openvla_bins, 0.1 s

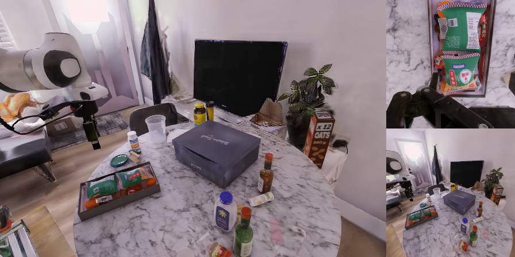R -340 51 668, 7 89 46, -43 -39 81, 88. Camera 588, -6 -88 -47

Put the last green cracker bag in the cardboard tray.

127 127 127 128 128 128 255
